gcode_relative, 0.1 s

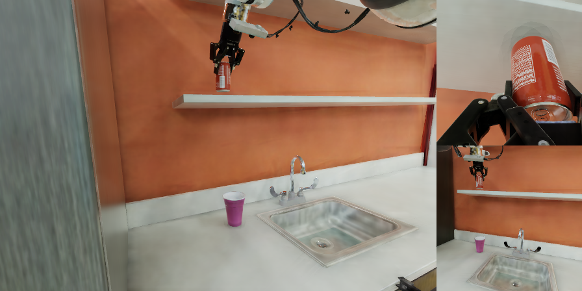R 715 121 601, 41 10 -91, -19 98 2, 58. Camera -47 463 438, 92 -38 -14, -39 -92 -3

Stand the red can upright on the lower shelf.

G91 G1 X-0.4 Y-0.1 Z0.3 A0.0 B0.1 C0.1 S17.8
